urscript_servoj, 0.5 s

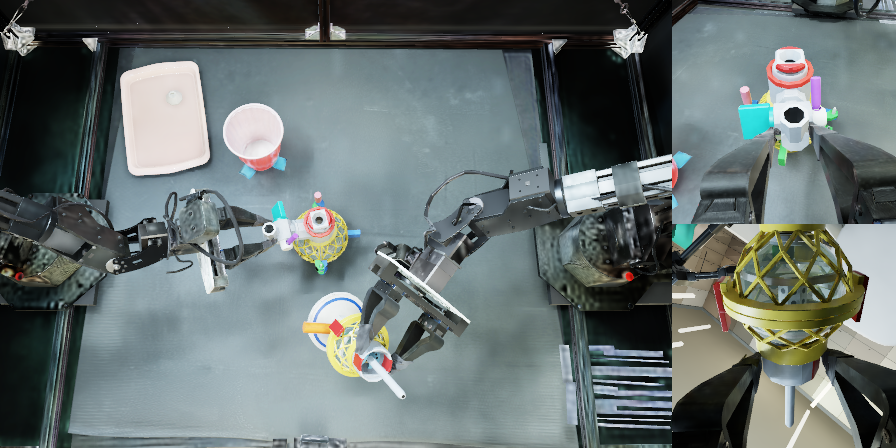R joints 2 -7 43 107 51 20, -185 -71 246, -77 61 -18, -45 -73 -52, 44. L joints -15 -7 62 -46 -40 26, 3 85 129, 22 -90 -36, -97 -25 3, 20. Camera -207 -15 934, 27 -1 -96, 0 -100 1
servoj([0.0329, -0.1309, 0.7450, 1.8724, 0.8827, 0.3420]) # right
rq_move(66) # right
servoj([-0.2565, -0.1298, 1.0736, -0.7991, -0.6938, 0.4545]) # left
rq_move(168) # left

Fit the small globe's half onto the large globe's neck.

servoj([0.1575, -0.3200, 0.7340, 1.7622, 0.4111, 0.0728]) # right
rq_move(112) # right
rq_move(255) # left
